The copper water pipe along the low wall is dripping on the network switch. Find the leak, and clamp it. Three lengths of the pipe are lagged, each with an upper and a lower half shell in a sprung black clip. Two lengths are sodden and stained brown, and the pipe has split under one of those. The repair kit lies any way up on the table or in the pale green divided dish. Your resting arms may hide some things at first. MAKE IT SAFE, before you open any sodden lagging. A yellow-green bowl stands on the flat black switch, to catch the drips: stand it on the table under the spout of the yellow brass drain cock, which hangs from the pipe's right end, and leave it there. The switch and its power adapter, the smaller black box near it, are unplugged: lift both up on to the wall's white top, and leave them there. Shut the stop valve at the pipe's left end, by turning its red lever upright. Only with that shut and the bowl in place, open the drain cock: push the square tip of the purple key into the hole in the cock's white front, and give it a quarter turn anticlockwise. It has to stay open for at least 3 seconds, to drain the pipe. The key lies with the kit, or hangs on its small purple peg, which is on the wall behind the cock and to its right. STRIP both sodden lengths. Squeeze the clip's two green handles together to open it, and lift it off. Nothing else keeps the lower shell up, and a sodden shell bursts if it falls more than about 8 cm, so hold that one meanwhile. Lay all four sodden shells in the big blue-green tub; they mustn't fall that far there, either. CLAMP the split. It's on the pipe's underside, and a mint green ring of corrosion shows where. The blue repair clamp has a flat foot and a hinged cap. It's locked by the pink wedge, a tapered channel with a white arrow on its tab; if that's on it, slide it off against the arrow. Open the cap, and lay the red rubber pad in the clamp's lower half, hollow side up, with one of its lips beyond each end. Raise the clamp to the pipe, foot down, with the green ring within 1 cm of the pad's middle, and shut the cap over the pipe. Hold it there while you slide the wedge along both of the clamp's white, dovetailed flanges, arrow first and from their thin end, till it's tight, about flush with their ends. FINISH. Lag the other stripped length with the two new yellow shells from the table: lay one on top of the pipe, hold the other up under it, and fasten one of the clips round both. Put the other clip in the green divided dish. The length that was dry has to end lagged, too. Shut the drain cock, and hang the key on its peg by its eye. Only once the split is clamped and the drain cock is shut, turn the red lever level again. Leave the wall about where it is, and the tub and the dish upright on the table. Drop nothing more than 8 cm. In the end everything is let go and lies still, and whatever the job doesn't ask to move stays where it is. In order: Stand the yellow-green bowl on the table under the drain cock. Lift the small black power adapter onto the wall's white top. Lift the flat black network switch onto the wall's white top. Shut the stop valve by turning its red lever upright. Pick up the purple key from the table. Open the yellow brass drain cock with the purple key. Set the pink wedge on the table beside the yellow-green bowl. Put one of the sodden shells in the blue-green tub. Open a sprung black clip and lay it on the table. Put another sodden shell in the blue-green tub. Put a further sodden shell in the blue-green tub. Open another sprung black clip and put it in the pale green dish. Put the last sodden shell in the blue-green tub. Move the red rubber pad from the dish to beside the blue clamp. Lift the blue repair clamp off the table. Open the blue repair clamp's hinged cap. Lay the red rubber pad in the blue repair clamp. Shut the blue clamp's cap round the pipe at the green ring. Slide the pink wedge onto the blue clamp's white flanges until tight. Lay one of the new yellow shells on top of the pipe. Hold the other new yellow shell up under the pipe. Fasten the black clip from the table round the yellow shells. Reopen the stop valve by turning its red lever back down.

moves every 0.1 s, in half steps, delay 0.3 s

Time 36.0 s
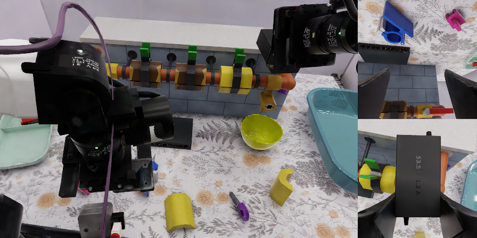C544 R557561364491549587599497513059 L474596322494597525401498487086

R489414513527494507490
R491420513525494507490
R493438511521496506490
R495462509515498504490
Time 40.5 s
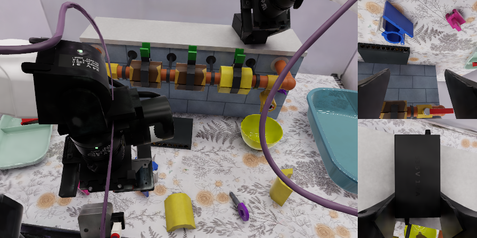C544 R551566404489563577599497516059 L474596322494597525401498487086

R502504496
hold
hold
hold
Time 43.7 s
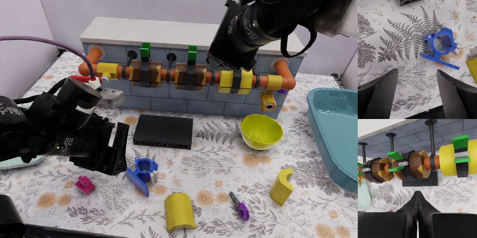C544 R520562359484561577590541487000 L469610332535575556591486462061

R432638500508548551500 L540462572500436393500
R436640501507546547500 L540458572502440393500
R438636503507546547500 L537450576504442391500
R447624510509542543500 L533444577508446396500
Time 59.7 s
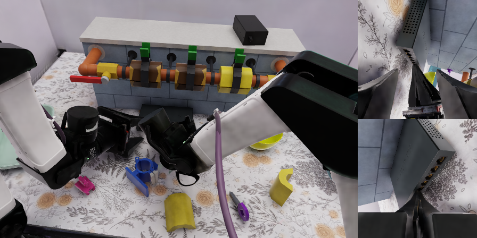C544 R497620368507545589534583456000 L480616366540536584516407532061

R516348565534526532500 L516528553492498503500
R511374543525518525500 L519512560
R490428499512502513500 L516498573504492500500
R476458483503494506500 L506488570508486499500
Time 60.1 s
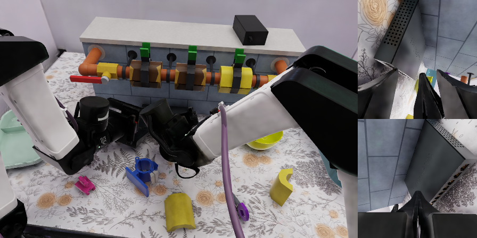C544 R499611375511537592525589461000 L485617373542537583517407533061

R500500500500500500500 L500500500500500500500
R500500500 L500500500
L487500508
R493506493 L487500508
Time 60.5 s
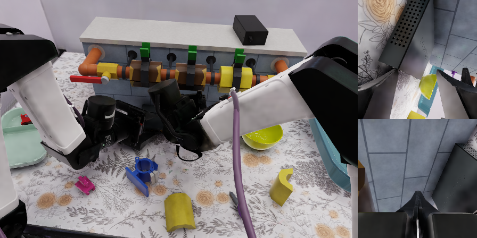C544 R503602380517530594516593467000 L488621373546541579519409537061

R489510489496494496500 L491500505
R486510487494494497500 L491500505
R486512487494494497500 L491500505
R490520465491492493500 L478496486
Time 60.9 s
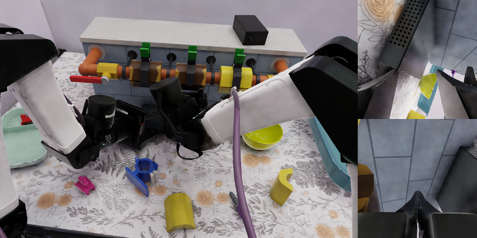C544 R504600382518528594513594469000 L488621373547541578519409537061

R491526443489492489500 L466492466502500504500
R474556410478480482500 L457488455504496504500
R459574388469472479500 L456486453508492503500
R455588392465468478500 L460492464510486501500
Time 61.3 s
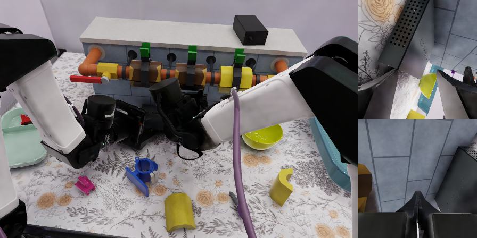C544 R504601381518529594515594468000 L487620372546541578519409537061

R458602400461468476500 L461496472512482499500
R474578453474480487500 L475488493512484497500
R487558495485490494500 L489478507511490495500
R497540512492496499500 L499480510509494495500
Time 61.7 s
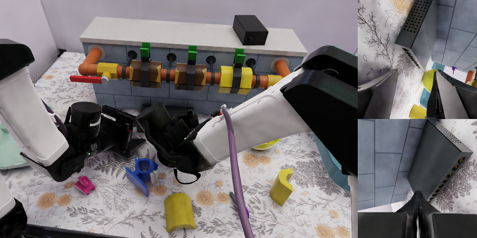C544 R497613366510539591530586459000 L480619365543541580519409536061

R495516513496496502500 L501488506506496495500
R489494511499496506500 L501488506506496495500
R485488508501496506500 L500492504504496496500
R486490504500496504500 L500492504
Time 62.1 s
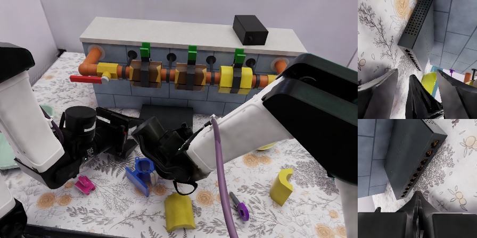C544 R496622362507547588537581454000 L478618365540538583518408534061

R487488506 L502494502
R489488505 L502496502
R491490505
R494492503
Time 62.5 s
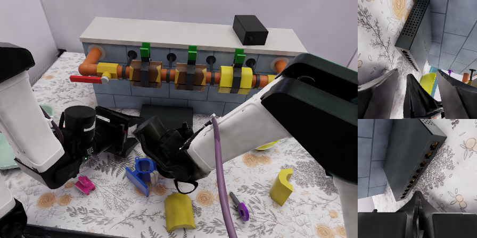C544 R496623363507547588537581454000 L478617366539537584517407533061

R500496502 L500506498
L500508498
L500508498
L500506498
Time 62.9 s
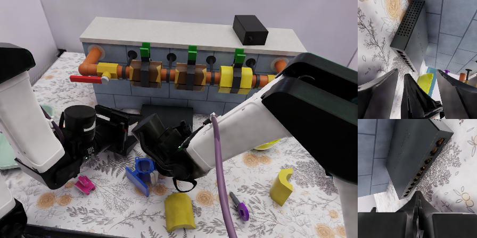C544 R494622363505547588536581454000 L478616366539535585515406531061

hold
hold
hold
hold
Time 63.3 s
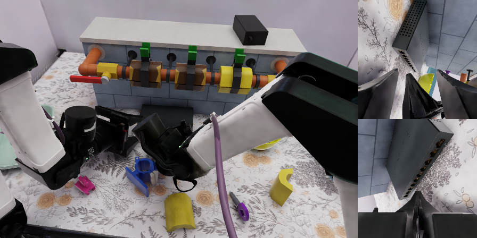C544 R494622364505547588536581454000 L478617366539535585515406532061

R496506517502502502500
R494514533504504504500
R497512547507508505500
R506516550508512503500
R507518529504508500500
R504516518502504500500
R506516517 L506502495500502500500
R506516517 L509502491498504500500
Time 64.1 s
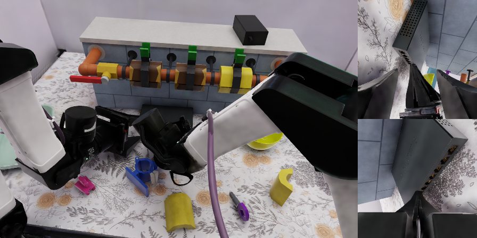C544 R494621369506545589532584456000 L478617366539535585515406532061

R508516517 L509502491
R506516517 L506500495
R506516517
R508516517
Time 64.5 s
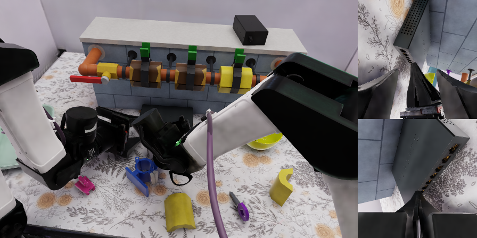C544 R493621369505545589533584456000 L479617366539536585515407532061

R508516517
R506516517
R508516517
R506516517
R508516517
R508516517
R506516517
R508516517
R508516517 L500496500
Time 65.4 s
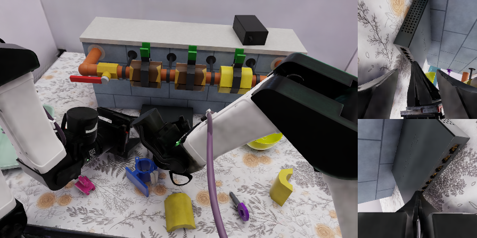C544 R493621369505545589533584456000 L479618365540536584516407533061

R508516517 L500496500
R506516517 L500494500
R513496523504510504500 L500496500
R520476530508514503500
R523452544515518510500
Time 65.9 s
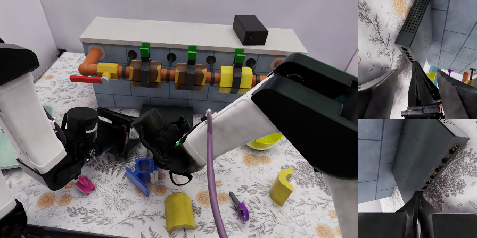C544 R493621369505545589533584456000 L479618365540537584516407533061

R525430558522524518500
R521412562529526523500
R518394566533528528500
R518382566534528530500
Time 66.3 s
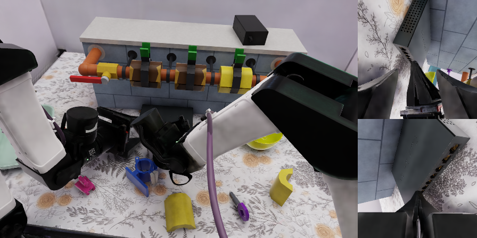C544 R493621369506545589533584456000 L479617365540536584516407533061

R518370568536528532500
R518364568536528532500
R518358568536528532500
R518352566536528532500
R518348566536528532500
R520348566536528534500
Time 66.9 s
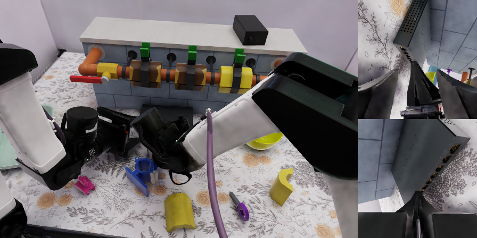C544 R493621369506545589534583456000 L479617365540536584516407533061

R518396532522518520500
R511450505511510509500
R504474496504506504500
R504474496504504502500 L509498523
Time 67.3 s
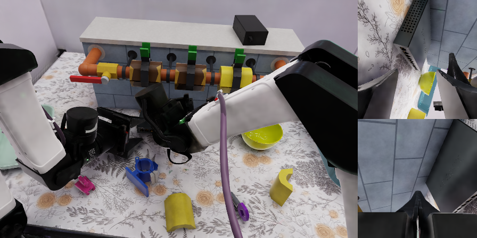C544 R495604378510534594519592465000 L479617365540536584516407533061

R502472496504504502500 L519498544
R502468496 L527500561
R503468494 L530504569
R503468494 L525512562
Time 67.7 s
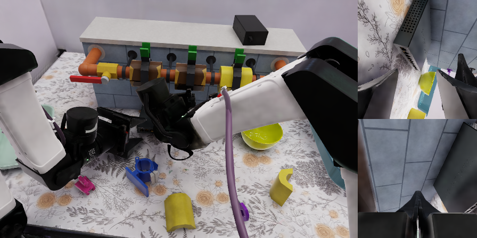C544 R496601379511532594517593466000 L479617365540536584516407533061

R503470494 L523518560494502503500
R503472494 L519512564
R503474494 L517498577502494500500
R500500500500500500500 L500500500500500500500
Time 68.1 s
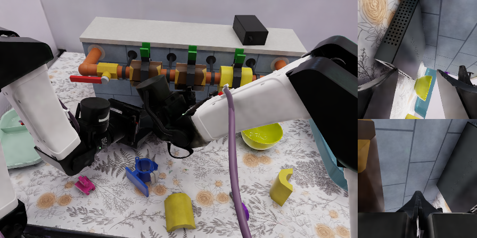C544 R496599379511532594516593467000 L485617373542535584515406531061

L500500500
L489498495
R496498498 L492500497
R496498496 L492500497
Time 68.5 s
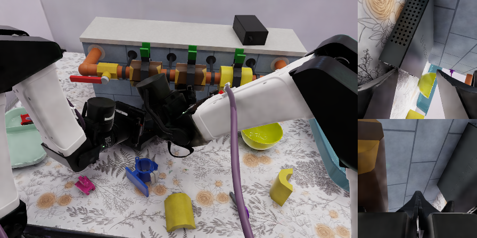C544 R496599379511532594516593467000 L488620373547539579517408536061

R496498498 L494500501
R498500498 L496500500
L496500500
R503510477498500496500 L484496482500500504500
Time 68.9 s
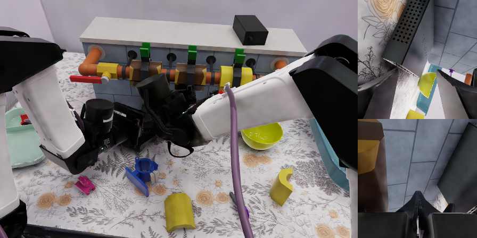C544 R496599379511532594516593467000 L487620372546539580516408535061

R505520455495498493500 L474492463503502506500
R499572426482490482500 L463486456505498507500
R497620402471484471500 L460482464507494507500
R499636405466482470500 L461476480511488505500
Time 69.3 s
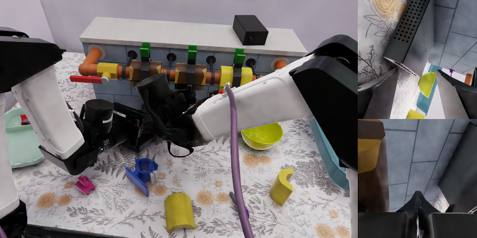C544 R495598379511532594516593467000 L486620370546539580517408536061

R502638415466482470500 L461476490512482501500
R508614463475490479500 L474482503510484501500
R512592501484496488500 L487482514510490499500
R515566508491500491500 L500480518508494497500
